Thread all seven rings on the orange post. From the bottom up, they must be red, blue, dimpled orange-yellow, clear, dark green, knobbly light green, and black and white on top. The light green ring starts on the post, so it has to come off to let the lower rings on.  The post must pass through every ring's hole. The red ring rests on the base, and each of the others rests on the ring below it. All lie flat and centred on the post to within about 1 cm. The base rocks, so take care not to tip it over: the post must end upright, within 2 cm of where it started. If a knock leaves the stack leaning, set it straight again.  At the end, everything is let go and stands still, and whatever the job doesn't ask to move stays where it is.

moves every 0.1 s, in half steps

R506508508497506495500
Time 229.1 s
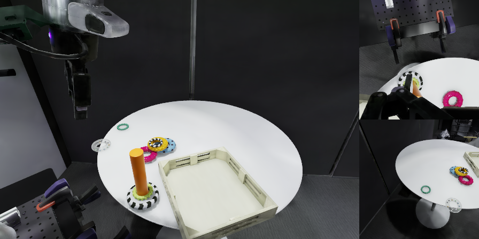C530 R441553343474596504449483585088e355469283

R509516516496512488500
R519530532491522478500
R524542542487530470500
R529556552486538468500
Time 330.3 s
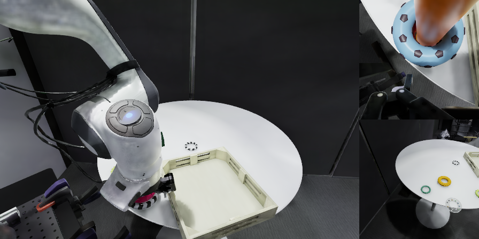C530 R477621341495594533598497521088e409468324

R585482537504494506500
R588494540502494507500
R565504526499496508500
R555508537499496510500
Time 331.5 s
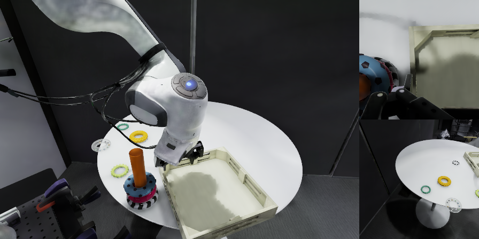C530 R495617369492593536596497528088e416475336

R483506587499496508500
R485506569499496508500
R478508571500496506500
R472512571500498506500
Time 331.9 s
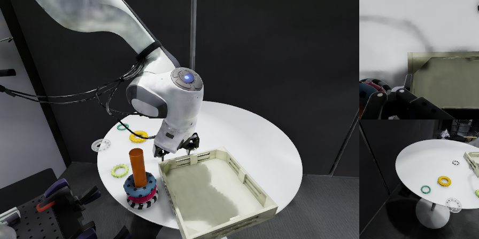C530 R492617380490593536595498531088e415476339

R467514580500498506500
R475512563
R470516564501498503500
R465518566
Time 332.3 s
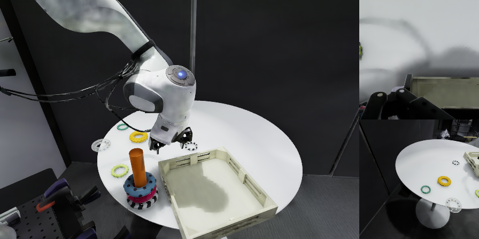C530 R488618389488592537594499533088e413477341

R456520574501498503500
R466518558
R459518558
R455520559499500504500
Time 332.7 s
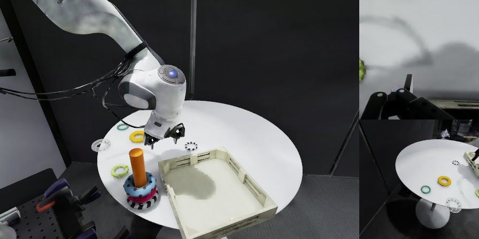C530 R480620399487592537594499535088e411478344

R446522566501498504500
R458520551
R453522552
R451522553499500502500
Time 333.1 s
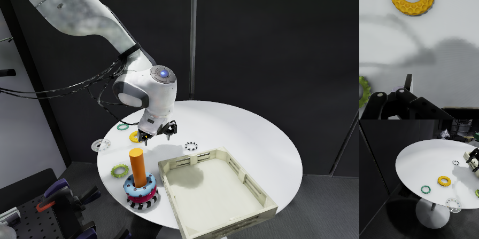C530 R473621407486591538593499537088e409478347

R440524560
R452520547
R447522550501500503500
R445522551501498503500
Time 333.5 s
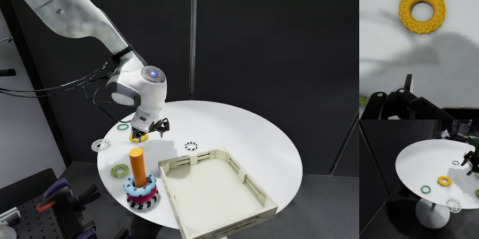C530 R465624415485591538592499538088e407479349

R439524557
R453520545
R457524547
R466526545501500504500
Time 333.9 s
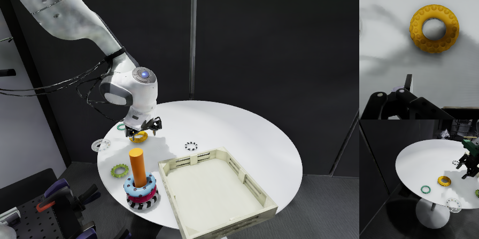C530 R457626422484591538592499540088e405480352

R470526547
R478524541
R485526537
R491528533
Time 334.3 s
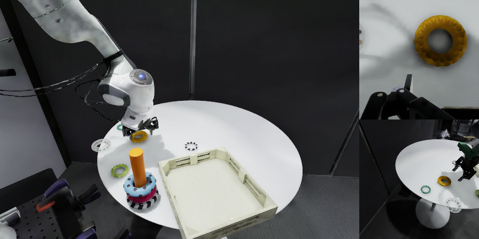C530 R453628426483591538591499541088e405482354

R494528532
R495526528
R496526526
R496524526
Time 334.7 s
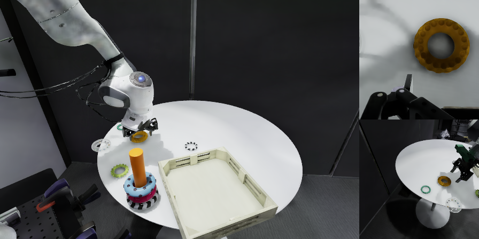C530 R452631428483591538591500540088e406484357

R496518518
R494514511
R496510507
R496506507
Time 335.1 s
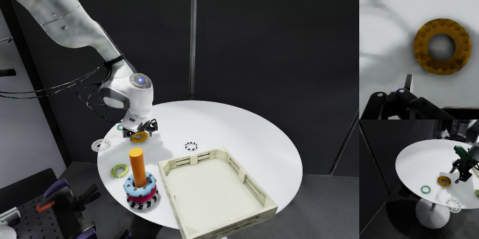C530 R452632429484591538592500540088e406485358

R496506507
R496506507
R496506507
R496506507
R497506508
R501504504
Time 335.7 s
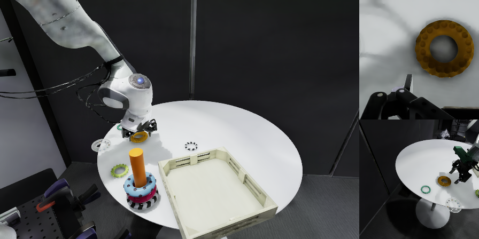C530 R451633429483591538592500540088e406485358

R503502503
R506500502
R506500502
hold
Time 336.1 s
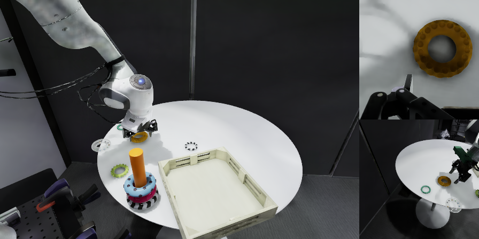C530 R452633430483591539592500539088e407486358

hold
hold
R496500501
hold
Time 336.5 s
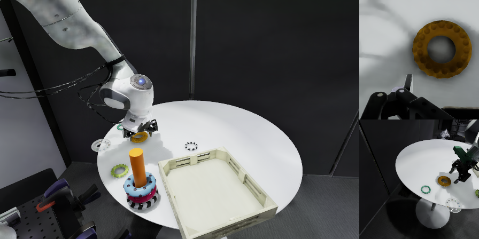C530 R452633430483591539592500539088e407486358

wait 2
R499508504
R497516509
R497522516
R498528518
R500530519
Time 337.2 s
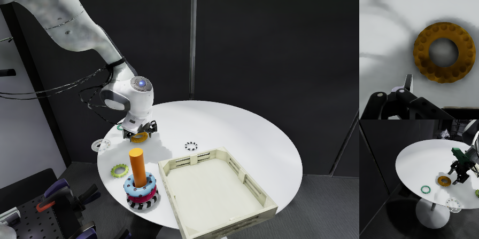C530 R451636432482591538592501540088e407488360

R501530517
R500524519
R500520519
R499512521
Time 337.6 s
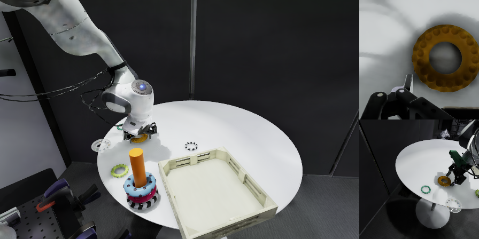C530 R450639434482591538592502539088e408491362

R499506521
R497504520
R496502520
R495502509
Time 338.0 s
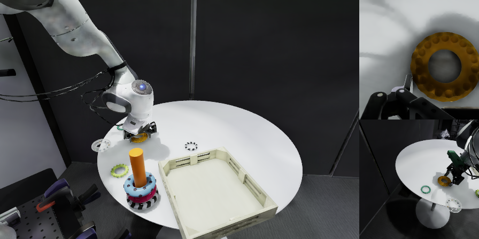C530 R449640437481590539592502540088e408492363

R494502498
R496502494
R498502493
R498502493
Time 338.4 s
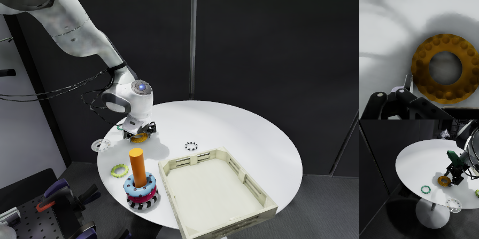C530 R449640437481590539592502539088e408492363

R498502493
R496502494
R496500494
R497500497
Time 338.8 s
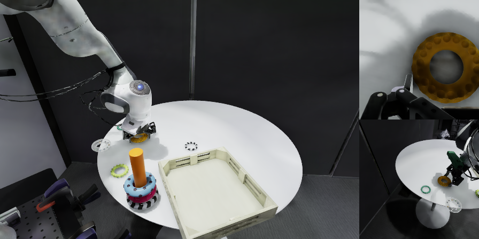C530 R448640437483591539592501539088e408492363

hold
hold
R501498496
R501498496
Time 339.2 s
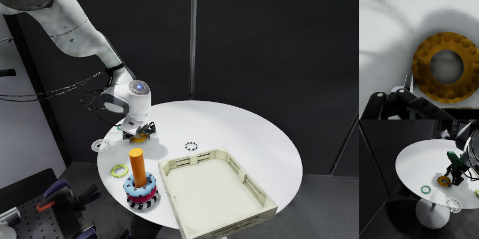C530 R448640436483591538592500539088e408492363

hold
hold
R500496500
R499496502
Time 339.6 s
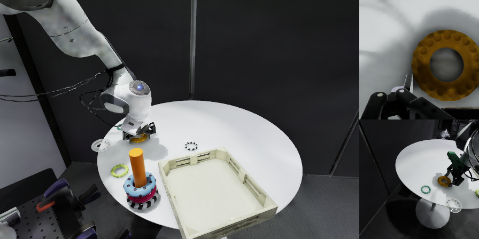C530 R448640436483591538592500539088e408492363

R499496502
R497496503
R499496504
R499496502
R499496502
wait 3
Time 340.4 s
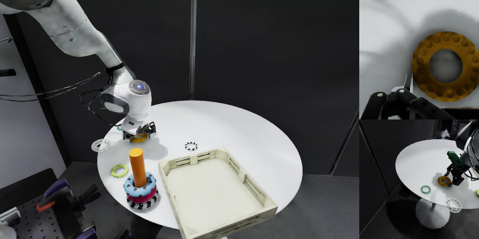C530 R448640436483591539592500539088e407492363

hold
R498500499500498500473
R500500500500498500473
R500500500500498500475
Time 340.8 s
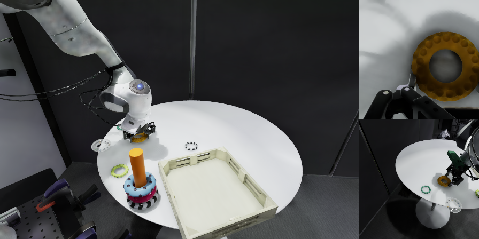C530 R448639436483591539592500540079e407491363

R499504497498500499482
R501504498498500499483
R501504498498500499483
R501504498498500499483
R501504498
R501504498
R501504498
R501504498
R501504498
R501504498
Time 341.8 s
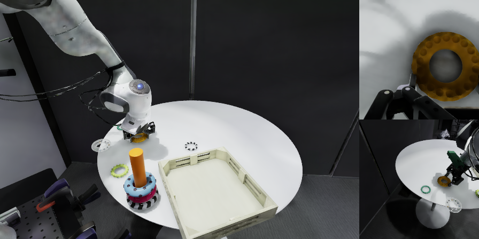C530 R448639436483591539592500540078e407491363

R501504498
R501504498
R501504498
R501504498
R501504498
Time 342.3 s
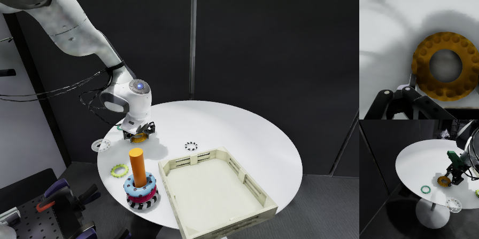C530 R448639436483591538592501540078e407491363

hold
R501476496
R502446494
R509414461
R515384431
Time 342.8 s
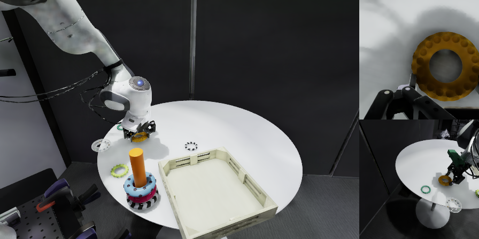C530 R450636434484592536592500540078e406488361

R517366400
R515360380507498504490
R501388410509498505490
R498392404508498507490
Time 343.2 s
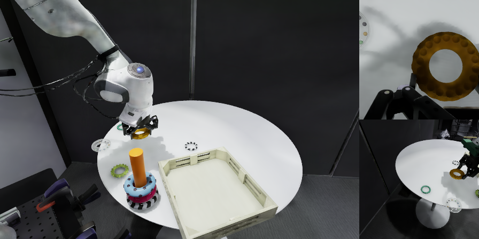C530 R455624421485592536592499539078e403478350

R500394401507498504490
R507386386507498504490
R512376377509498505490
R511368373509498505490
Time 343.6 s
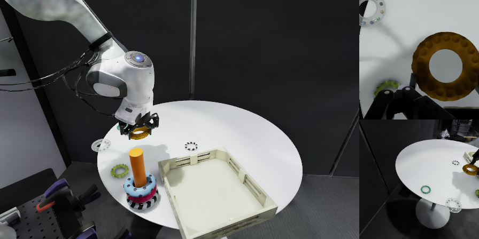C530 R458611403485593534592501540078e400469334

R512366371511500504490
R509366372511500504490
R508368374511500504490
R507386386510500501490
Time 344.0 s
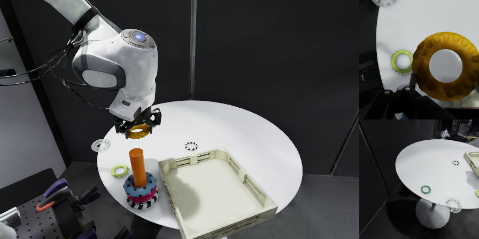C530 R462598385483592535592502540078e394463316

R506404399510500501490
R507420410508500501490
R505440436506500500490
R510452434507500498490
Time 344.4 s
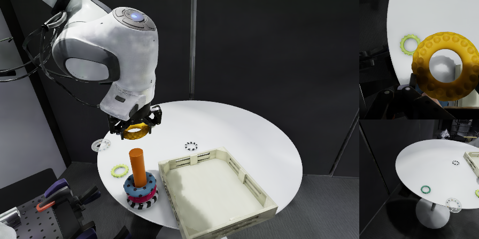C530 R464588370483592536592502540078e387462302

R513462429507500498490
R517466417506498500490
R517468430507498498490
R517476438507496498490
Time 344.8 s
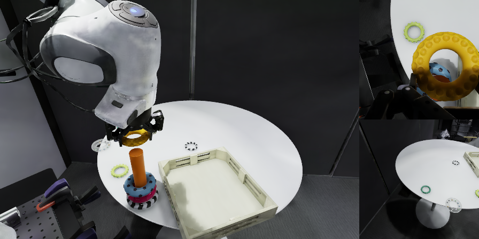C530 R466586359483592536592503538078e384462297

R513482448508496496490
R511486453508494496490
R511486461508494496490
R509492473508494496490
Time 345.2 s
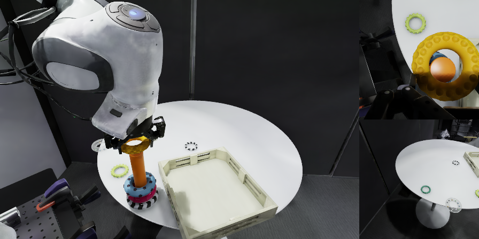C530 R467587352483592536592502538078e384462296

R507496485507496498490
R505500491507496498490
R508504494505496497490
R509506497506496496490
